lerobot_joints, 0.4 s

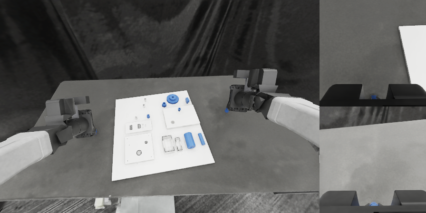R joints -9 112 79 -11 -1 0, 495 -330 68, 71 -11 -69, -15 -99 -1, 13. L joints 2 106 64 -6 0 -1, 444 266 29, 66 3 -75, 5 -100 0, 6. Camera 157 -11 544, 61 -2 -79, -6 -100 -2
{"right_j1.pos": -9.3, "right_j2.pos": 111.7, "right_j3.pos": 79.2, "right_j4.pos": -11.4, "right_j5.pos": -0.6, "right_j6.pos": 0.0, "right_grip.pos": 18, "left_j1.pos": 1.9, "left_j2.pos": 106.0, "left_j3.pos": 64.1, "left_j4.pos": -6.4, "left_j5.pos": -0.3, "left_j6.pos": -0.8, "left_grip.pos": 9}

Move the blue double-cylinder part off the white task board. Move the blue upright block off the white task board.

{"right_j1.pos": -10.4, "right_j2.pos": 113.7, "right_j3.pos": 76.2, "right_j4.pos": -7.7, "right_j5.pos": -0.5, "right_j6.pos": -0.1, "right_grip.pos": 0, "left_j1.pos": 2.0, "left_j2.pos": 107.9, "left_j3.pos": 64.1, "left_j4.pos": -0.8, "left_j5.pos": 0.0, "left_j6.pos": -0.3, "left_grip.pos": 0}
